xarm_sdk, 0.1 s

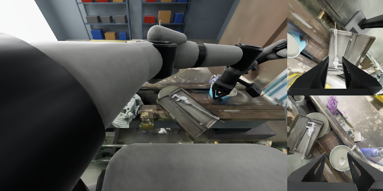R 559 -443 215, 33 47 -82, 82 -58 0, 62. L 397 -301 173, -3 -3 -100, -67 74 0, 36. Base. Camera 64 59 518, 70 0 -72, 0 -100 0
right.set_servo_cartesian([559.5, -443.0, 214.7, -179.9, -35.2, 54.6])
right.set_gripper_position(589)
left.set_servo_cartesian([397.3, -300.9, 172.7, -179.8, -2.7, -137.9])
left.set_gripper_position(341)
base.move(0.0, 0.0, 0.0)

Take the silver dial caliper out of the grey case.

right.set_servo_cartesian([559.6, -442.8, 214.8, -179.8, -35.1, 54.5])
right.set_gripper_position(590)
left.set_servo_cartesian([397.6, -297.5, 140.5, -180.1, -2.6, -137.5])
left.set_gripper_position(334)
